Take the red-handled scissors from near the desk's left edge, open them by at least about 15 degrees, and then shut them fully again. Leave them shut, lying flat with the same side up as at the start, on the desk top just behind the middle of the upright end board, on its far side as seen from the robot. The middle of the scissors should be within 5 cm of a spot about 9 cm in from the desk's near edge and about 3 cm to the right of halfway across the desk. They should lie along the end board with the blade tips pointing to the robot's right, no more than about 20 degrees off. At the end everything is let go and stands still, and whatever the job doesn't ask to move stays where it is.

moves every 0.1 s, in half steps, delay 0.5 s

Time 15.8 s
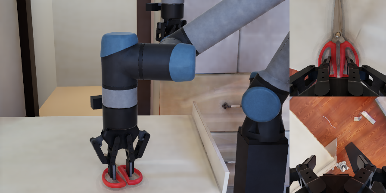C515 R520557575500600501563499578085 L484604447500600500593500538028

L512470517
L510474517
L509482513
L505490509
L504496504
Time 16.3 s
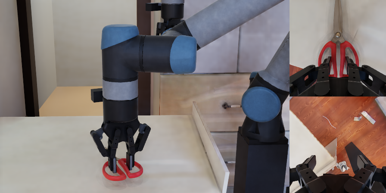C515 R520557575500600501563499578085 L485600448500600500593500537028

hold
hold
hold
hold
L509504523500504500490
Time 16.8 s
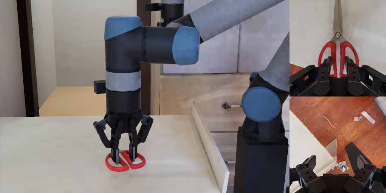C515 R520557575500600501563499578085 L486596450500600500593500537028

L537508583500516500490
L577516656500534500490
L624526717500550500490
L612524686500544500490
L640530691500550500490
L646532669500550500490
L633530638500544500490
L600524596500532500490
